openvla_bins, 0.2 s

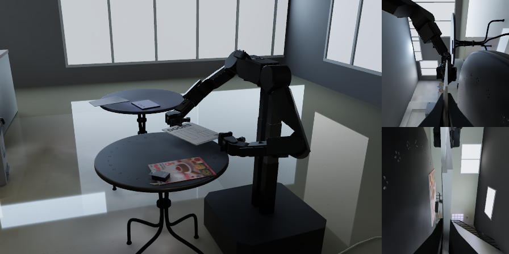R -62 -5 2102, 41 32 -85, 0 -94 -35, 5. L 157 50 1940, -34 -32 89, 0 94 34, 4. Camera 791, 0 -94 -34

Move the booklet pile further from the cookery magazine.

128 128 128 127 128 128 0 128 129 127 128 128 128 55
